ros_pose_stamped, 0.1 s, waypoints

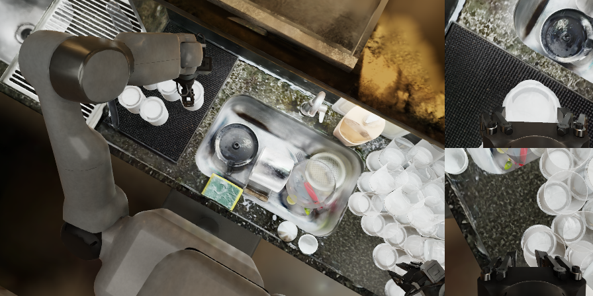R 246 -557 112, 1 2 -100, 90 -43 0, 33. L 431 271 106, -1 0 -100, -87 -50 0, 80. Camera 181 10 1103, 14 8 -99, 48 -88 0
right_pose: {position: {x: 0.2459, y: -0.5569, z: 0.1121}, orientation: {x: -0.844, y: -0.536, z: -0.008, w: 0.005}}
right_gripper: {position: 0.0333}
left_pose: {position: {x: 0.4309, y: 0.2706, z: 0.1058}, orientation: {x: 0.866, y: -0.501, z: -0.003, w: 0.001}}
left_gripper: {position: 0.0798}

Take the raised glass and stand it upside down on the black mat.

right_pose: {position: {x: 0.2421, y: -0.5643, z: 0.1078}, orientation: {x: -0.844, y: -0.537, z: -0.004, w: 0.003}}
right_gripper: {position: 0.0342}
left_pose: {position: {x: 0.4307, y: 0.2701, z: 0.1063}, orientation: {x: 0.865, y: -0.502, z: -0.001, w: 0.001}}
left_gripper: {position: 0.0391}
